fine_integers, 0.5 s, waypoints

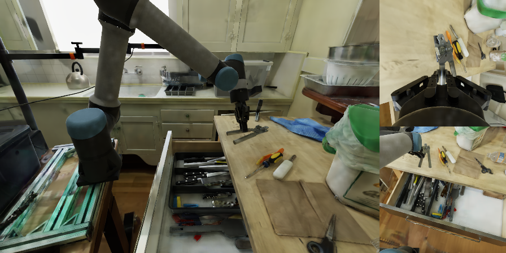R 580 -51 78, 0 -52 -85, -23 -83 51, 17. Camera 212 -550 383, 23 85 -46, 97 -25 1
57996,-5144,7840,25749,-3008,893,1667

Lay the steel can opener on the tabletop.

62551,-4479,3692,25547,-2919,1022,8
